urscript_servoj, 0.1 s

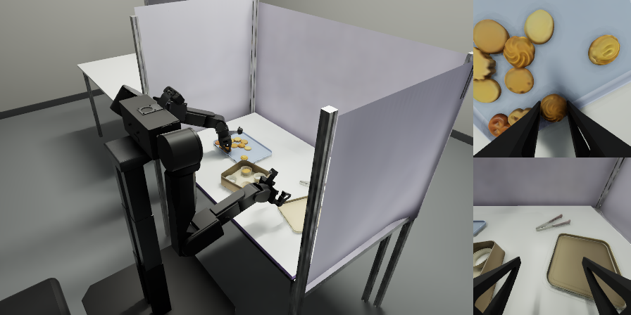R joints 4 5 -1 -105 -5 -1 31, 446 -225 106, 94 0 -35, 0 -100 0, 99. L joints 49 -40 -69 67 63 -5 -58, 519 280 27, 21 -12 -97, -50 -87 0, 40. Camera -396 -1059 1075, 49 67 -56, 81 -59 0
servoj([0.0728, 0.0793, -0.0107, -1.8248, -0.0835, -0.0091, 0.5454]) # right
rq_move(2) # right
servoj([0.8602, -0.7003, -1.2020, 1.1630, 1.1005, -0.0857, -1.0130]) # left
rq_move(153) # left

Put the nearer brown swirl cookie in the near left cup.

servoj([0.0705, 0.0835, -0.0141, -1.8253, -0.0885, -0.0067, 0.5485]) # right
servoj([0.8823, -0.7256, -1.1813, 1.3352, 1.1126, 0.0292, -1.0939]) # left
rq_move(160) # left
